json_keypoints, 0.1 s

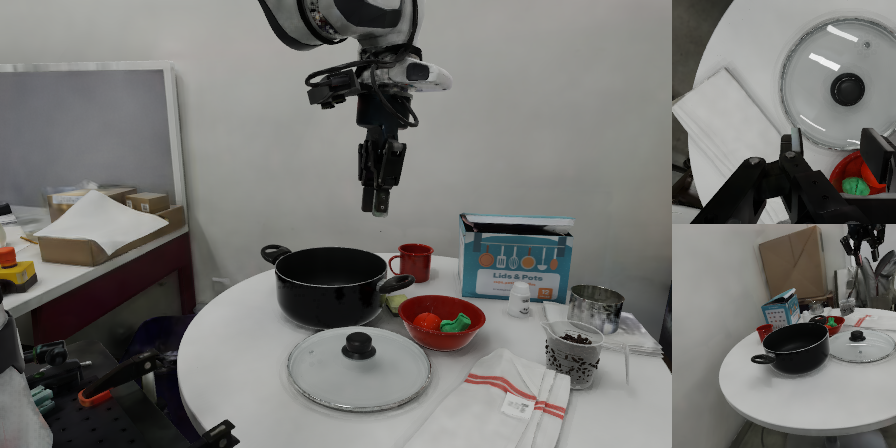R 490 -80 295, -15 -3 -99, 50 86 -11, 47. Camera 13 -484 440, 68 69 -26, 71 -70 0
{"arm": {"points": [508.3, -76.3, 413.9, 473.0, -109.1, 299.0, 507.0, -51.5, 291.8]}}

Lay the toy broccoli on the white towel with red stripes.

{"arm": {"points": [573.7, -96.3, 364.6, 536.7, -121.2, 248.2, 583.4, -72.6, 242.6]}}
